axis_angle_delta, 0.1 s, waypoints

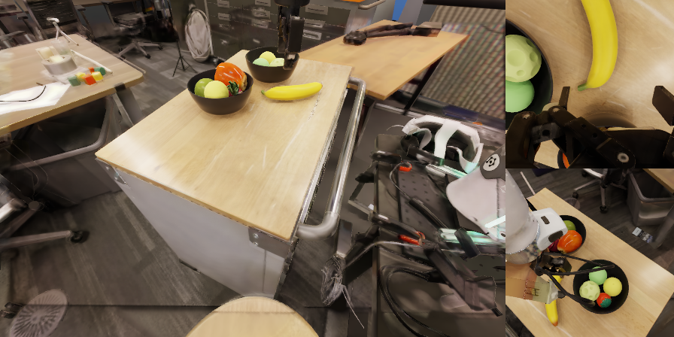R 524 -75 106, 5 -3 -100, -48 88 -5, 87. Camera 370 446 305, 29 -61 -74, -91 -41 -2

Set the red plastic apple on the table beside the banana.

position: 3.6 1.6 2.0; rotation: -0.50 0.06 -0.87 7.9
